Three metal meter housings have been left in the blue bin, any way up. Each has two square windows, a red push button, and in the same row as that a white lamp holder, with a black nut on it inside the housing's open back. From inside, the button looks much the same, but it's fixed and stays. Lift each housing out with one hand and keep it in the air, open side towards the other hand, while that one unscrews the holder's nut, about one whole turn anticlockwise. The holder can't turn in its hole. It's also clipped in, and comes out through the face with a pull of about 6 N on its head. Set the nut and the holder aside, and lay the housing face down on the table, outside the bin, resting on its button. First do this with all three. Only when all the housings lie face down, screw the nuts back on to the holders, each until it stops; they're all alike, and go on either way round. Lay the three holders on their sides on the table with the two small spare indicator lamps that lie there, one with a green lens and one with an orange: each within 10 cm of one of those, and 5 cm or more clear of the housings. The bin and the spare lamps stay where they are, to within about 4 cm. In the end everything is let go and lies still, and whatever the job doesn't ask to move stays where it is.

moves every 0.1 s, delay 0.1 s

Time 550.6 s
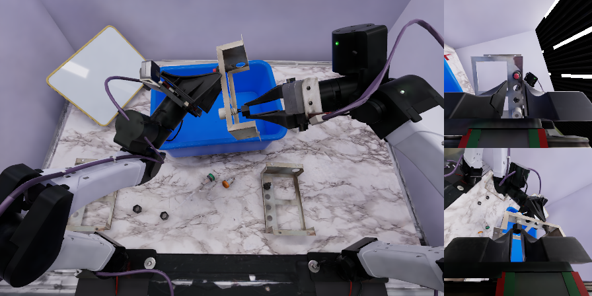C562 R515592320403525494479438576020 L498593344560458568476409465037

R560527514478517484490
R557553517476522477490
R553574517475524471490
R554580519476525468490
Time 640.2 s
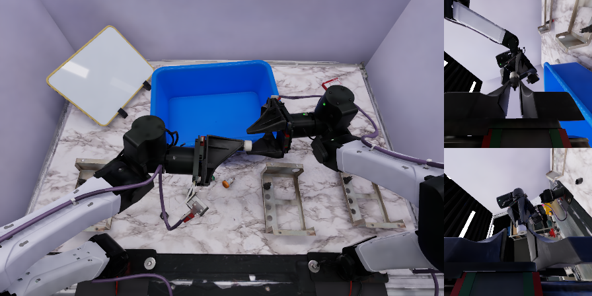C562 R514613317401499489503592460050 L511614310599512496489595528021

R500498499 L501491500503500497490
R503498500 L501492500503500497490
R505498500 L501494500
R505500500516501501500 L500496501487499498490
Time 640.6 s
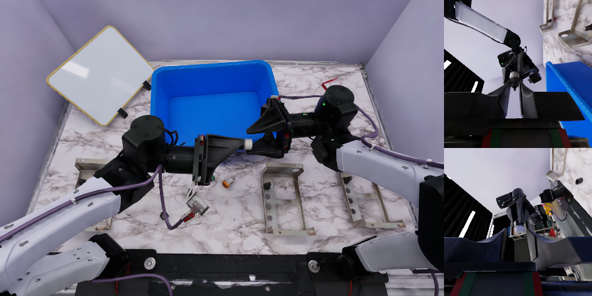C562 R514613317401499489503592460050 L512612310599510497492595531021

R505503500530502501500 L500499501472497499490
R505499501546503502500 L500499500456496499490
R505491503558504504500 L500496500446495499490
R504487505557505504500 L500490500448495499490
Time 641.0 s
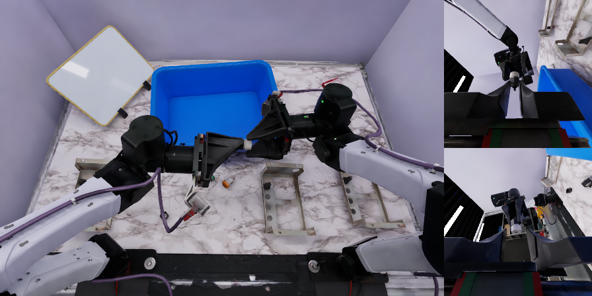C562 R515613316400502490503599488050 L511614311600509497491600499021

R504489505551505503500 L501485500454496498490
R504494505539505502500 L500488500464497499490
R503496505531504501500 L500492499471497499490
R500496505521503501500 L500493499480498500490
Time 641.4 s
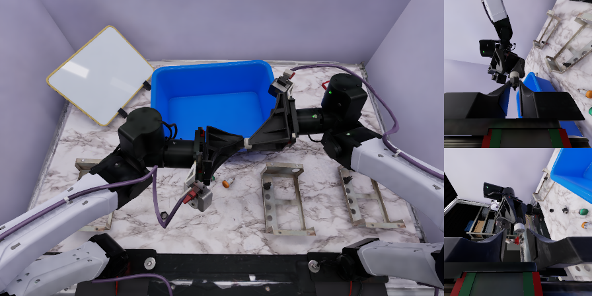C562 R515611315400504495503596528050 L512612311600507498492592462021

R498494504514502501500 L501493498488499500490
R498492503510501501500 L500491500494500500490
R498490502508500501500 L500490500
R499490501507500502500 L500489501
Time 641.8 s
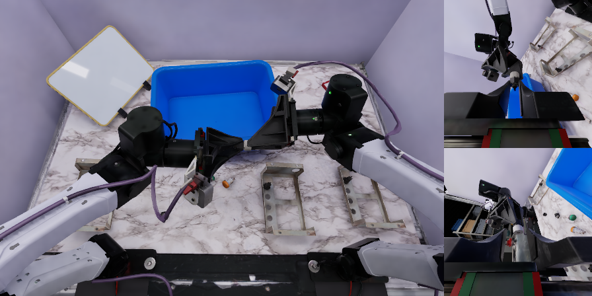C562 R515613316400505498504594535050 L512613311600508498492588453021

R499489501506500502500 L501489500
R500489501506499502500 L501490500
R500489500506499502500 L500495499
R500489500506499502500
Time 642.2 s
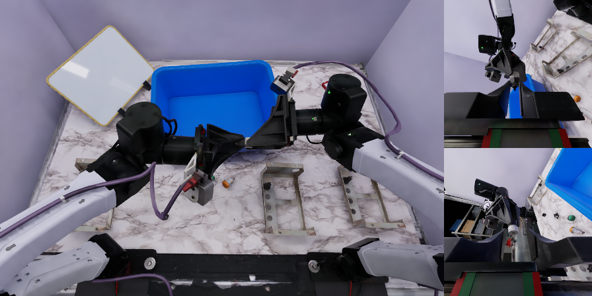C562 R515612317400505498504593536050 L512610311600507497492588453021

R500491500504499502500
R500494500503499501500
R500497500
L500498500
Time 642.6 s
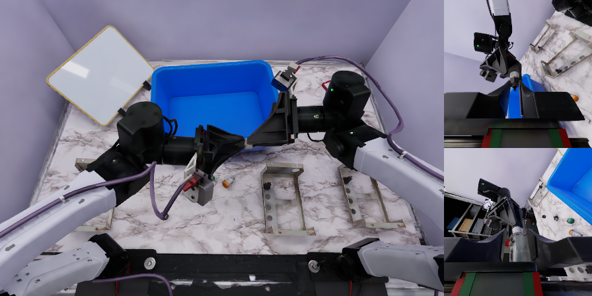C562 R515610317400504498503592540050 L512611310600508497492587452021

L500498500
L500498500
hold
hold
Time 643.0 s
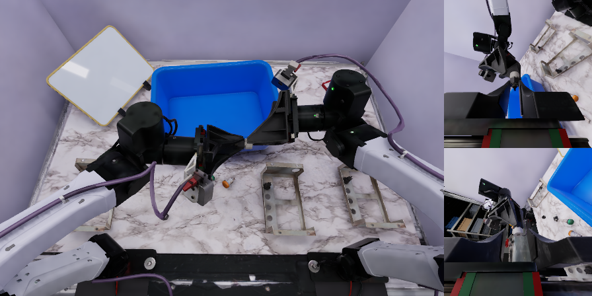C562 R515609317400504498503591540050 L512611310600508497492587452021

hold
hold
hold
R499503499499501500466
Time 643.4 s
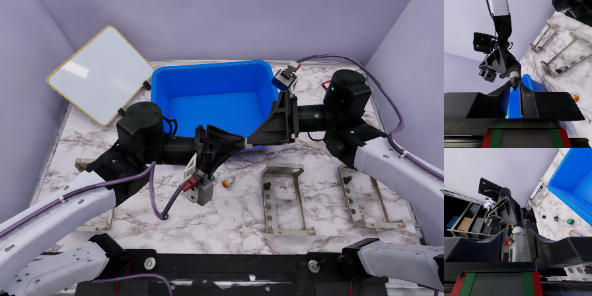C562 R515609317400504498503591540050 L512611310600508497492588452021

R499505497499501500466
R499505497499501500476
R499506497499500500494
R499506497498500500494 L500502501
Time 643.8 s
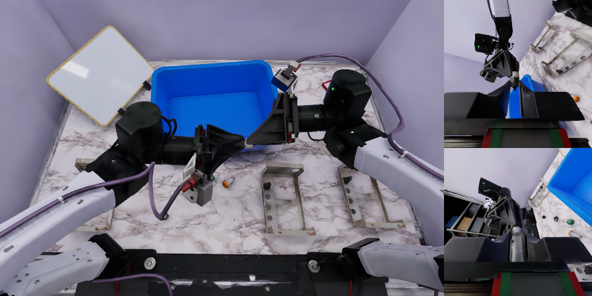C562 R514609317400504498503591541023 L512610310600507497492588453021

R499506497498500500494 L500502501
R499505497484500500504 L500502501514500501490
R499505497470500499500 L500501501528501501490
R499505498453499499500 L500503501544503502490
R499508499440498498500 L499507501555503502490
R499514499438497498500 L499512502554503502490
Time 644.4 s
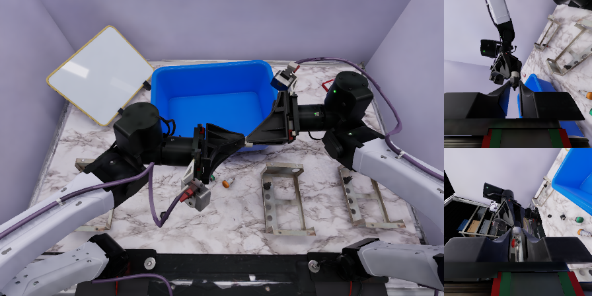C562 R514608316400501497500598520024 L511608310600507495492597479021

R500514499442498497500 L500512502549502502490
R501510499453499498500 L500509503540501501490
R501508500463499498500 L500507503533501501490
R500508501473499498500 L500507503523500501490
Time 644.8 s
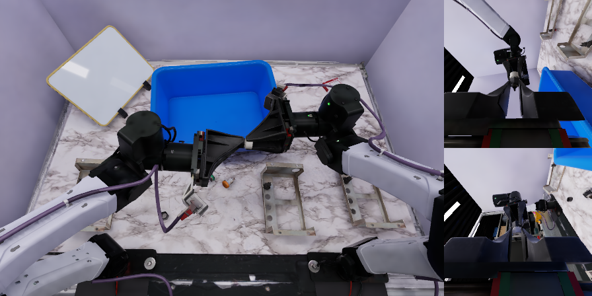C562 R514611316400498495499598479023 L512610309600508495493598518021

R500509501480500498500 L500508503514500501490
R500510501485500497500 L500509502508499501490
R500512501487500497500 L500511502505499501490
R499512501488500497500 L500512502503499501490
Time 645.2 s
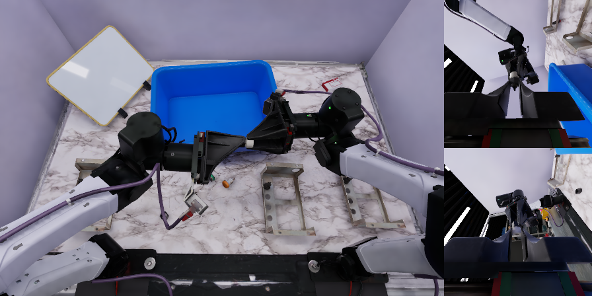C562 R514610316400497494498596472023 L512609309600508495493596528021

R499512502489501497500 L500512502503499501490
R499512502490501497500 L500511502
R499509502492500498500 L500508502
R499505502495500498500 L500505502
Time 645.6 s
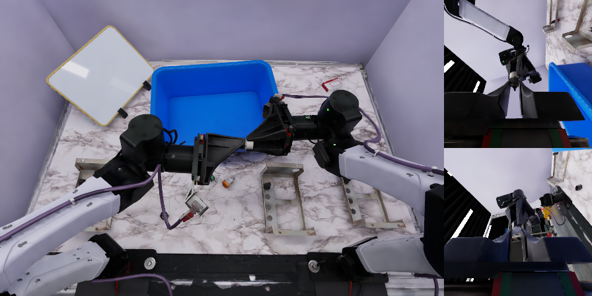C562 R514612316400498494500594465023 L512611309599509495493595531021

R499503502497501499500 L499502502
hold
hold
hold
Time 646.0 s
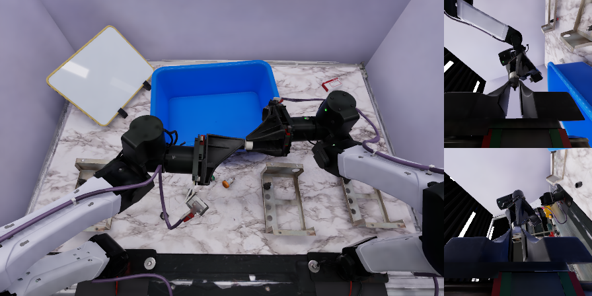C562 R514613316400498494501592462023 L512612310599509496493595531021

R500500500501501500520
R500500500501501500520
R500499500502500500517
R501497501504500501500
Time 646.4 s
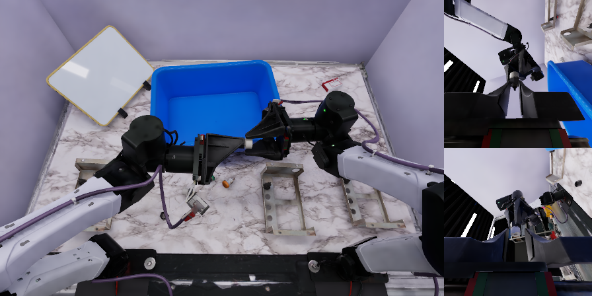C562 R514614316400499494502591459042 L512612310600510497492595531021

R501496500504500502500
R501495500505500502500
R501495500504500502500
R501497501503500501500
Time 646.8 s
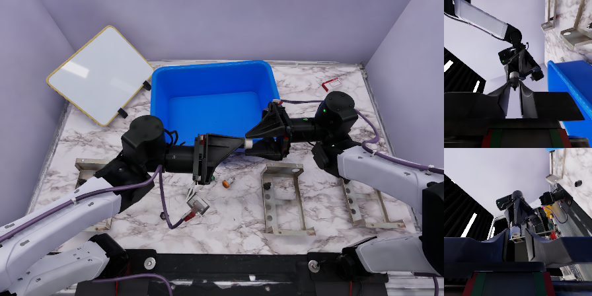C562 R514614316400499494501592460042 L512612310600510497492595531021

R501497501
R504498501
R508498501
R523499503
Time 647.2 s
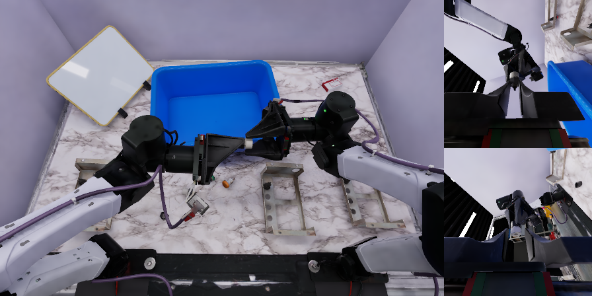C562 R514614316400499494501592461042 L512612310599509497492595531021

R536500504502500500500
R547516513519504499500 L498506501487493502490
R549530518536507497500 L496513502476486504490
R545539524549509494500 L492522501461477507490
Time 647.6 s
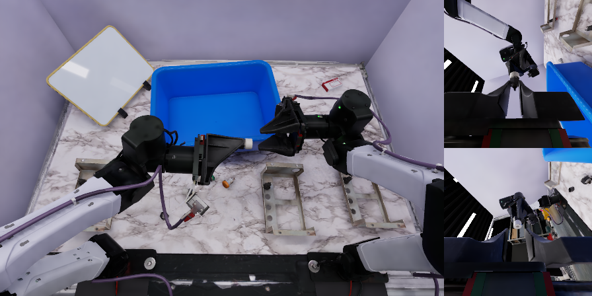C562 R526616321400500501499596473042 L511613311599511499490597523021

R542541529555510492500 L490530500450471509490
R541532535559510489500 L488535501445467510490
R543526540563510486500 L486535504444465510490
R547522547566510482500 L485530505446462508490
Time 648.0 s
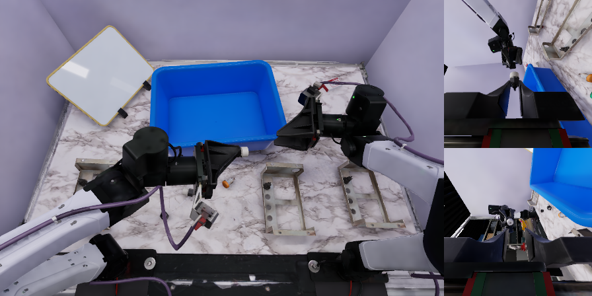C562 R537624329401505514507598516042 L510620308596524514480595475021

R550522552567510478500 L484527503449460507490
R551525554566509473500 L483526501453457505490
R552527556565508470500 L483528501455455505490
R550540551559505468500 L483530501459452505490
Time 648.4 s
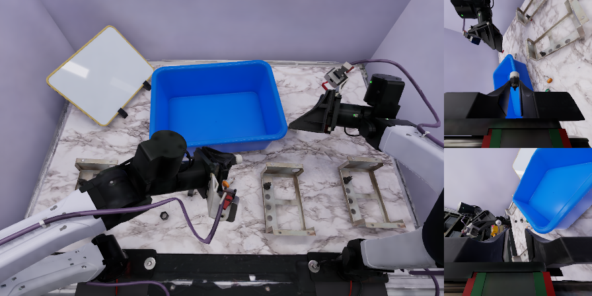C562 R549628342405513529528574561042 L507626307586542530489571431021

R546552546553502468500 L483530501462450504490
R539563538543500471500 L484527501467448501490
R533568531535498474500 L484524501471446499490
R526559525527498479500 L483524501478443496490
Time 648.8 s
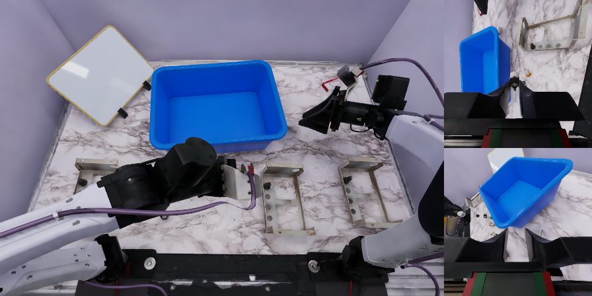C562 R560644353412525540546532583042 L505636306566561544520542412021

R522552520523498483500 L483523502484441495490
R517540513518498487500 L483522501492441492490
R514530510515498490500 L483521503499440491490
R510517506511498494500 L483519504507442486490
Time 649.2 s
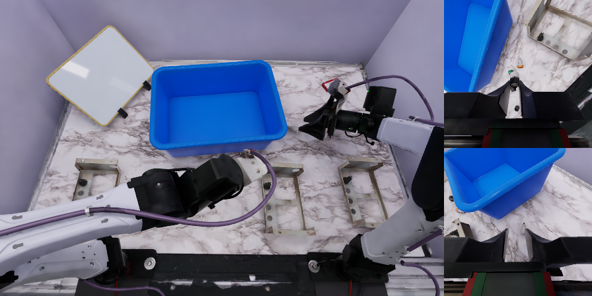C562 R565658358416531543548509587042 L501646304539569560563528427021

R507509503507499497500 L483519504513443483490
R505506499503499499500 L482519505521448478490
R504506497 L478524504527452477490
R503506496 L477530501530459477490
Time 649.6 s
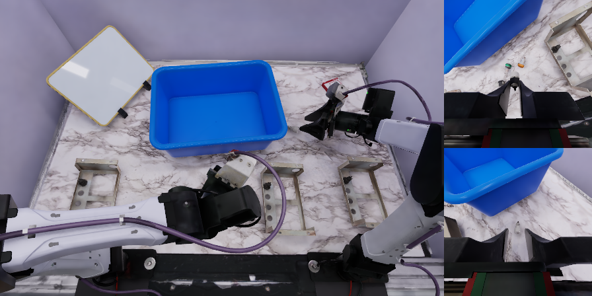C562 R566659360416531545548501588042 L498653302516559579592520466021

R503506496 L483529501532465476490
R502506495 L487527503530474480490
R500504495 L489525506527480485490
R498502495 L490519509521487490490
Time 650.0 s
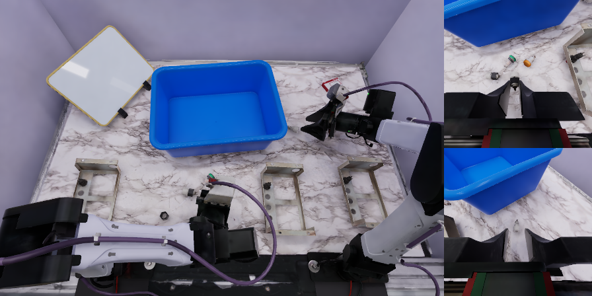C562 R567660359417532545548501588042 L494667300500541591599509496021

R498500497 L492513509517492493490
R498499497 L493506507513497496490
R498499497 L494503506511499498490
R498499498 L494501504509500501490
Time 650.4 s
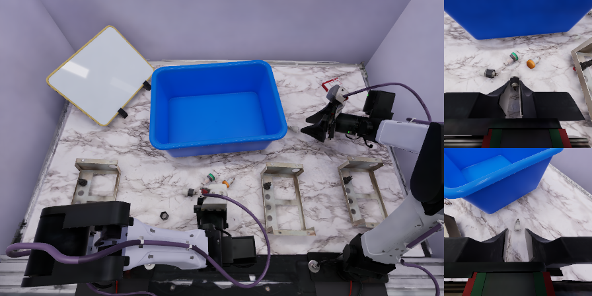C562 R567660359416532545548502588042 L494671301497534594600501503021

R499499499 L493501503508500503490
L492501502506500505490
L491501501505500505490
L491501500505501505490
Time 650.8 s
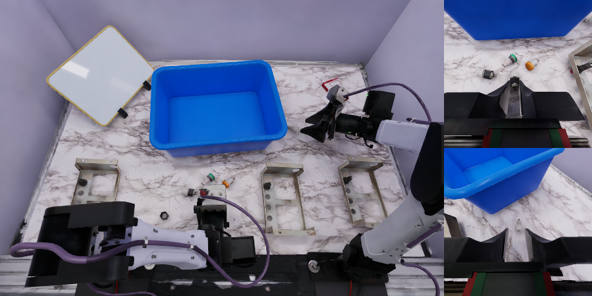C562 R567660358416531544547503588042 L495671302497532595600498504021

L491501500505501506490
L491501500504501506490
L492500501503500505490
L494500501502500504490
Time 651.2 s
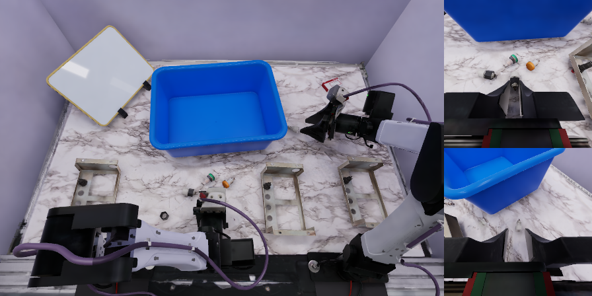C562 R567660358416531544547503588042 L494671302497529596600500503021

L495500500
L497500500
hold
hold
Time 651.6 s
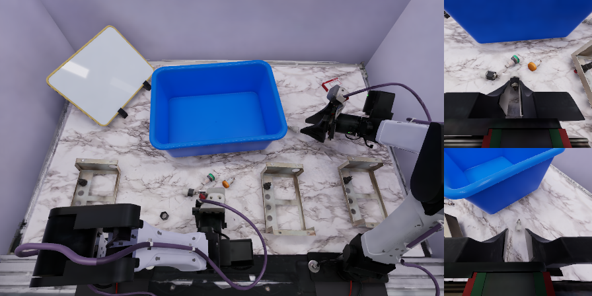C562 R567660358416531544547503588042 L493671302497527596600502503021

hold
L500500500499500500520
L500500500499500500520
L501500500500500500519
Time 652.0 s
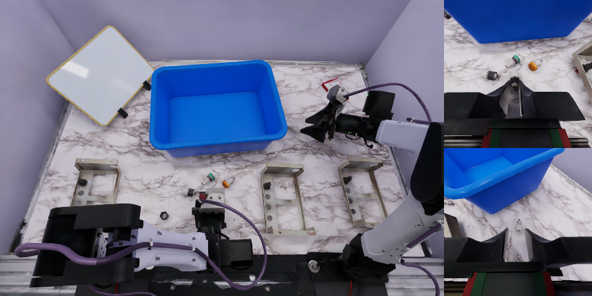C562 R567660358416531544547503588042 L492671302496527596600503503038

hold
hold
L502499500
L502499500
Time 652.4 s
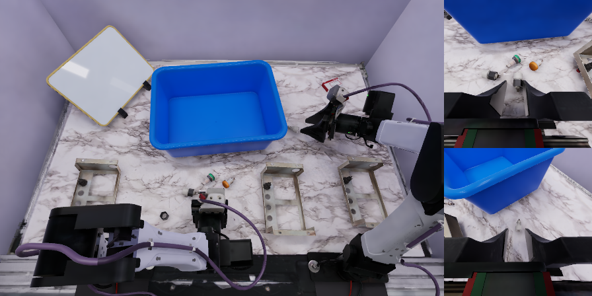C562 R567660358416531544547503588042 L492671302496527596600503503039

L502499500
L502499500
L499489496499500501500
L495480492499500504500
L494464487495500507500
L496450485491500508500
L489453485481502517500
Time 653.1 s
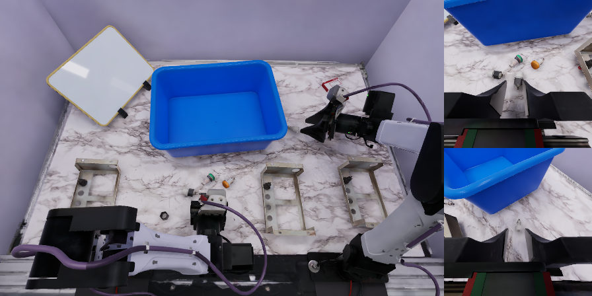C562 R567660358416531544547503588042 L492665299495529596599510502039

L480464486472504528500
L471478487466507536500
L469486488462509540500
L468492489460514538500
